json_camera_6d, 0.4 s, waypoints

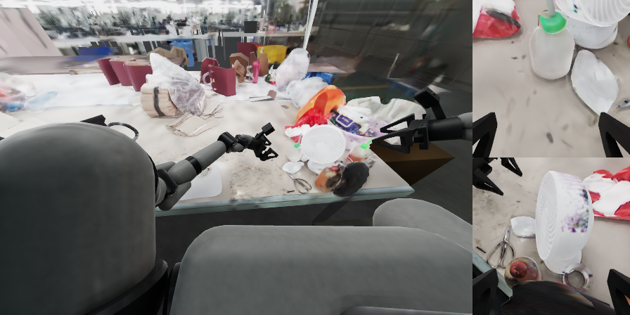R 456 -69 448, -53 1 85, 74 -48 47, 89. L 171 -38 676, 87 21 44, 19 69 -70, 82. Base. Camera 532, 0 -70 -71
{"right": {"position": [0.456, -0.069, 0.448], "rotation": [-0.408, -0.880, -0.243, 0.743, -0.475, 0.472], "gripper": 0.089}, "left": {"position": [0.171, -0.038, 0.676], "rotation": [0.446, -0.697, -0.561, 0.190, 0.686, -0.702], "gripper": 0.082}, "base": [0.000, 0.000, 0.000]}

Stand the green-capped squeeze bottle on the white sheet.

{"right": {"position": [0.456, -0.069, 0.448], "rotation": [-0.407, -0.881, -0.242, 0.744, -0.474, 0.472], "gripper": 0.089}, "left": {"position": [0.214, -0.036, 0.681], "rotation": [0.358, -0.717, -0.598, 0.268, 0.693, -0.669], "gripper": 0.084}, "base": [0.000, 0.000, 0.000]}
